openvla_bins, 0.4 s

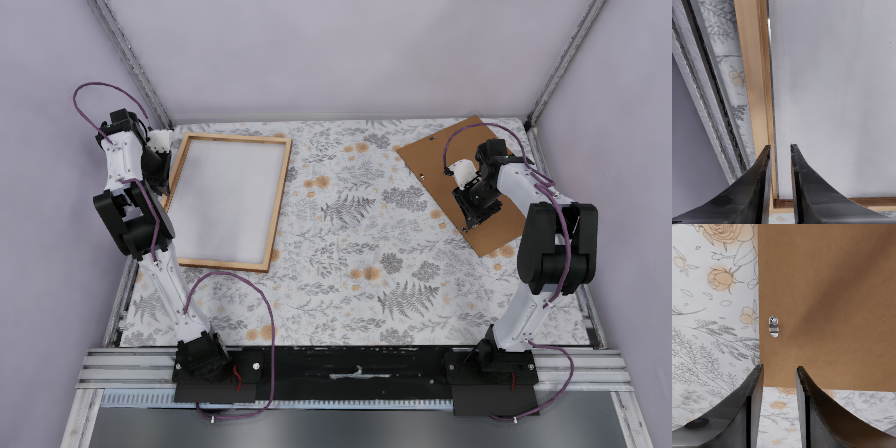R 353 -8 1031, -9 31 95, 85 -48 24, 25. L -464 -92 1081, 4 26 96, 100 7 -6, 13. Camera 959, -2 -49 -87

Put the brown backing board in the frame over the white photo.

128 127 128 128 128 128 70 128 128 128 128 128 128 38
